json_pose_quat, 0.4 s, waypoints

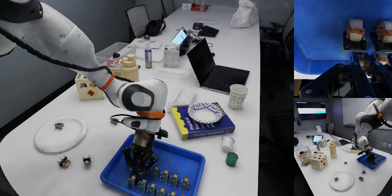R 377 -169 28, -62 3 -79, -4 -100 0, 15. Camera 20 -385 641, 76 34 -56, 38 -92 -4
{"arm": {"position": [0.377, -0.169, 0.028], "rotation": [0.008, -0.945, 0.021, 0.326], "gripper": 0.015}}

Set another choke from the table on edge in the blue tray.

{"arm": {"position": [0.376, -0.170, 0.028], "rotation": [0.008, -0.945, 0.021, 0.327], "gripper": 0.003}}
